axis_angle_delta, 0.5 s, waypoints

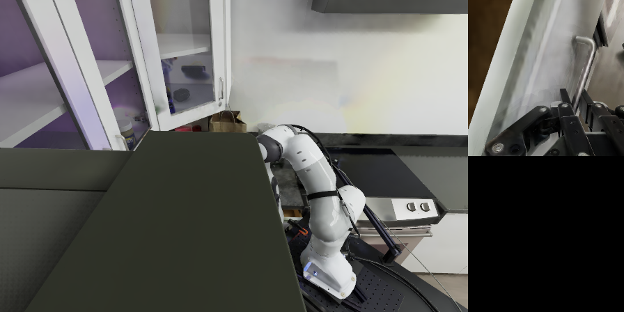R 324 -53 -128, 14 -61 -78, -82 37 -44, 17. Camera -127 609 989, 59 -55 -59, -68 -73 0

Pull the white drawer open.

position: -2.2 2.1 0.1; rotation: 0.42 0.88 0.21 2.4; gripper: 0.0
